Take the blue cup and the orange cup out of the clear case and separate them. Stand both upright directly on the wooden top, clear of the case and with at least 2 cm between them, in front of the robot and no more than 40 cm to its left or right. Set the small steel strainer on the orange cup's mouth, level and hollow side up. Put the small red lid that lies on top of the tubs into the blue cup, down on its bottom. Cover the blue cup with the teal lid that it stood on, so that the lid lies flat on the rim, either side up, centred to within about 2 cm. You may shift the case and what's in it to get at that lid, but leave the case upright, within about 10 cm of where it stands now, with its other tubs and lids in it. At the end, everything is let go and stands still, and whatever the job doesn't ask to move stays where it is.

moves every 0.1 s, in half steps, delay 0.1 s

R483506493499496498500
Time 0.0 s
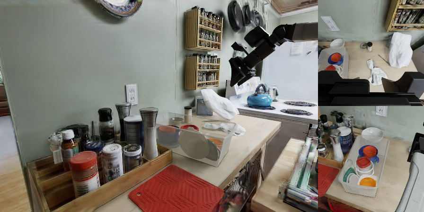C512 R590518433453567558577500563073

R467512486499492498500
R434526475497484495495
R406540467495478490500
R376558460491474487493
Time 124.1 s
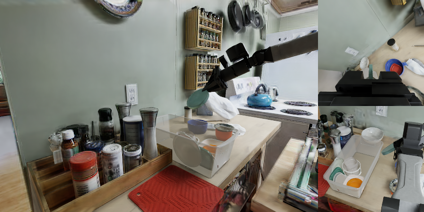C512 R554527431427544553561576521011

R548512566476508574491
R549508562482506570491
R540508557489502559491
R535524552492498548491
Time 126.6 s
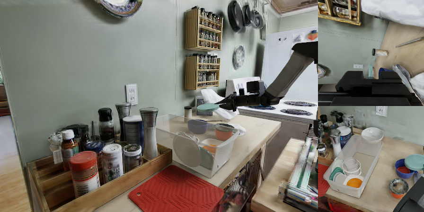C512 R573545451418518554522598501011

R487512496500498500491
R474526495498494499491
R455544489498492499491
R440552485498488499491
R442544485502490501491
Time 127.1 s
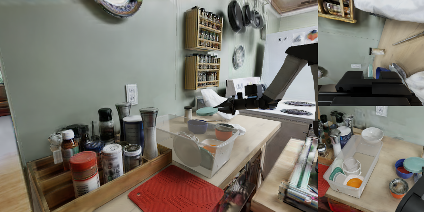C512 R569554449416522550524597498011

R456532496505494504491
R472510511511500505491
R481500515513502506491
R485490515513502506491
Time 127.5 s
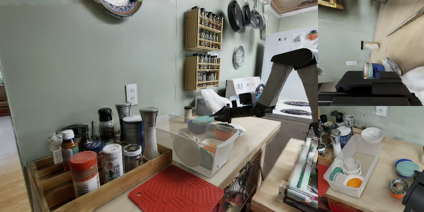C512 R565561447414523546524597496011

R486490513512502503491
R487488511508502500491
R487488509508502500491
R487490509508502500491
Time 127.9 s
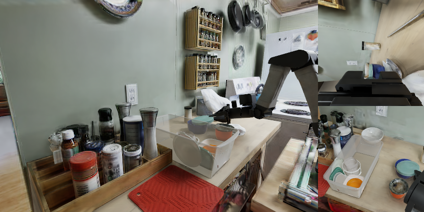C512 R565562447414521547523597498011

R487488509508502500491
R489490509506502500491
R495492509
R500496508
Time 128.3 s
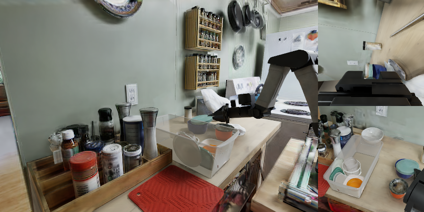C512 R563560448414520548522597500011

hold
hold
hold
hold
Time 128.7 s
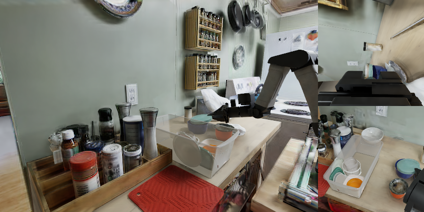C512 R563560449415520548523597501011

R500500500500500500514
R501500498500500500507
R498502499500500500519
R496506499500500500507
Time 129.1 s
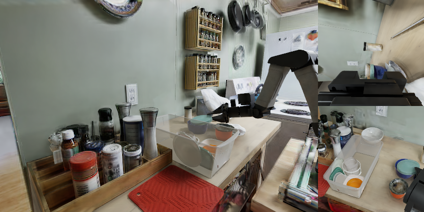C512 R563560449415520548523597501021

R496510499500500500522
R494516498500500500511
R495518496500498500517
R493516496500498500508
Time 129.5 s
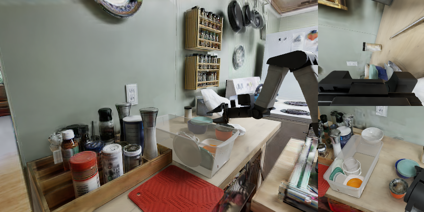C512 R563562449415520549523597500046

R495508496501498502506
R495502496
R513500499
R530500503
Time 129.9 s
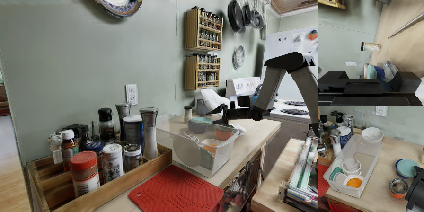C512 R563563449415519548523597501053

R555500505
R574504505
R557504491
R529502479498492499500
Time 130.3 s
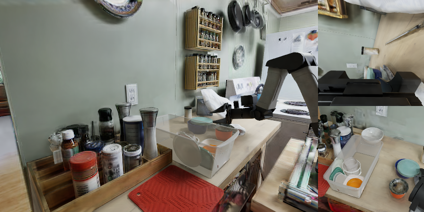C512 R572564454417519552523597500053

R506496473500490500500
R498494470500490500500
R500494473499490502500
R500494473498492501500
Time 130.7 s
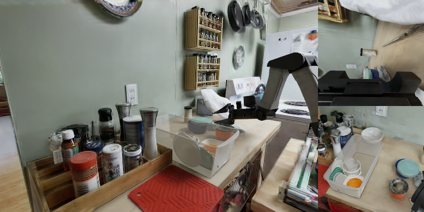C512 R573564453417520552523597500053

R498492477499492502500
R498488487
R497490495
R499496498
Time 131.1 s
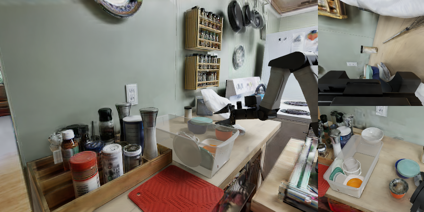C512 R573563450415519548522597501053

hold
hold
R503506497500502500482
R507512491500502500482
R502510492500502500476
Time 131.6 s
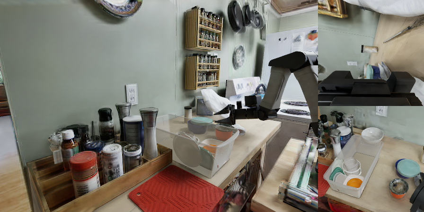C512 R573564449414519548522597501026

R496508499500502500490
R491504504500502500474
R490506505500502500493
R490506507
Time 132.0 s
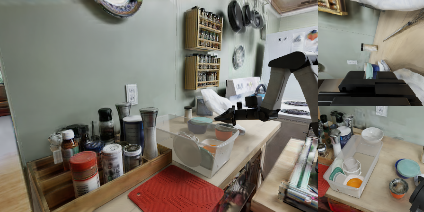C512 R572564447414519547522597501000

R488506511
R492506512498506499500
R496506515498508499500
R499506518498508499500
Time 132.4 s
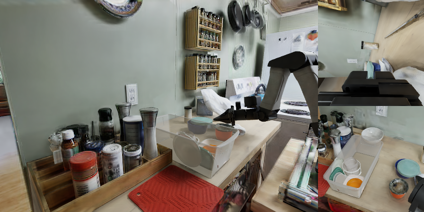C512 R570564446413519545522598502000

R500506521498508499500
R501506519498508499500
R500506521498508499500
R501506519498508499500
R500506515
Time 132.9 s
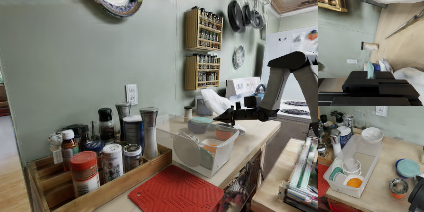C512 R571563447414519547522597502000

R502510509
R501512502
R500510500
R500504500
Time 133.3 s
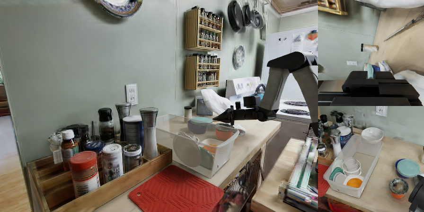C512 R571564448415519549522597501000

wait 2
R492502498
R487502496
R480502496
R478502496
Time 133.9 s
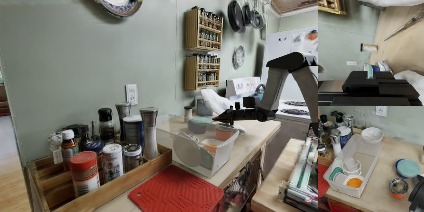C512 R569564448414519548522597501000

R480502498
R480502498
R480502498
R480502498
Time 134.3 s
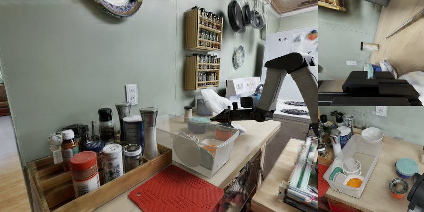C512 R565564448414519548522598501000

R488504499
R494504498
R500504500
R500504500
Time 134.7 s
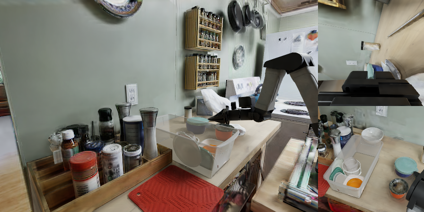C512 R564564448414519548522598501000

R501504498
R501504498
R499504498
R499504498
R499504498
R501504498
R501504498
R501504498
R501504498
R527500501500500500514
R553494505500500500507
R563464504500498500535
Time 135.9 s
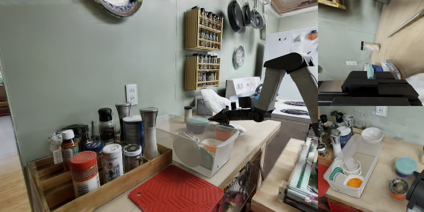C512 R565564448415519549522598501013

R568432501501498498524
R554400493504494501540
R542390485508490502528
R534424483502490499531
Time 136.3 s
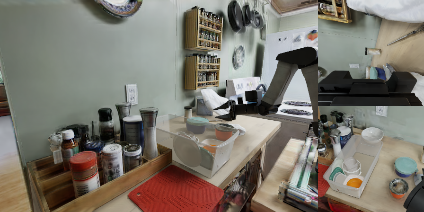C512 R575551451416517552521598501060

R530454484497490495514
R518476487497490495506
R512482489501492498500
R507482490504492499500
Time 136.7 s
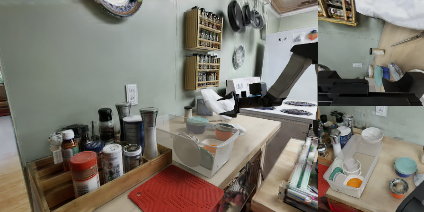C512 R578549450416521550522597497075

R507478491506494500500
R506476493508494500500
R506474495510494501500
R505472497510496501500
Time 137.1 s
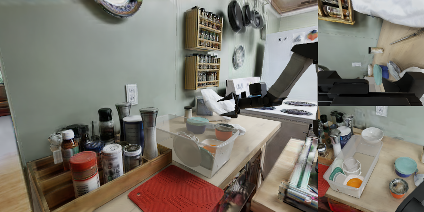C512 R578548449415522549523597497075

R502480499508496502500
R500488500
hold
hold
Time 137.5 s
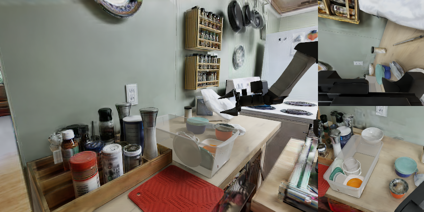C512 R578545449414519548522597501075

hold
hold
hold
hold
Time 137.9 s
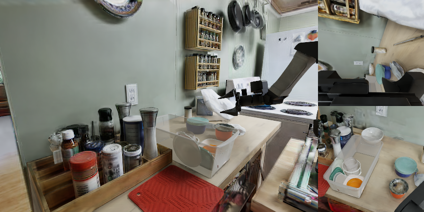C512 R578545449414519548522598501075

hold
hold
hold
hold
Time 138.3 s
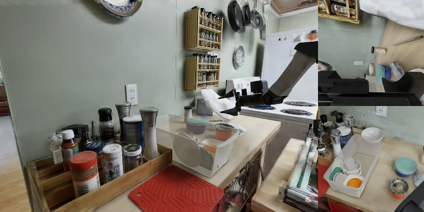C512 R578545449414519548522598501075

hold
hold
hold
hold
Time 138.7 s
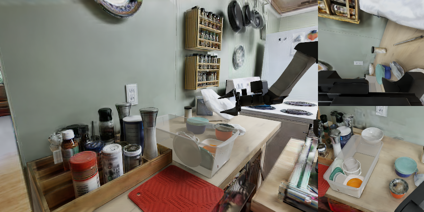C512 R578545449414519548522598501075

done
